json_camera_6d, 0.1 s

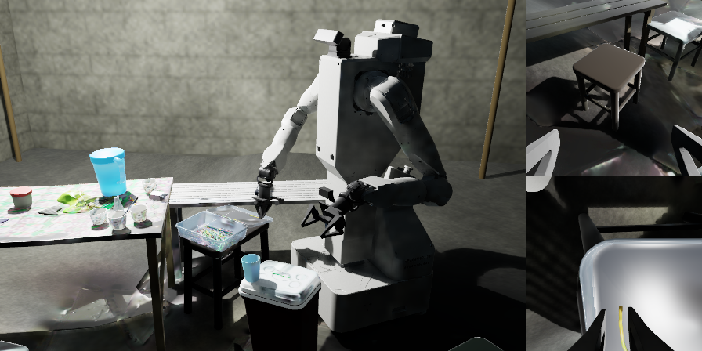R -8 191 2201, -12 98 19, -57 9 -82, 18. L 161 172 1479, -75 55 -38, -59 -28 76, 89. Camera 1347, 0 -94 -34
{"right": {"position": [-0.008, 0.191, 2.201], "rotation": [0.812, 0.201, -0.548, -0.572, 0.087, -0.816], "gripper": 0.018}, "left": {"position": [0.161, 0.172, 1.479], "rotation": [-0.306, -0.790, -0.531, -0.590, -0.280, 0.757], "gripper": 0.089}}

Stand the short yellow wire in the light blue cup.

{"right": {"position": [-0.010, 0.197, 2.200], "rotation": [0.814, 0.203, -0.545, -0.569, 0.085, -0.818], "gripper": 0.019}, "left": {"position": [0.161, 0.172, 1.479], "rotation": [-0.306, -0.790, -0.531, -0.590, -0.280, 0.757], "gripper": 0.089}}
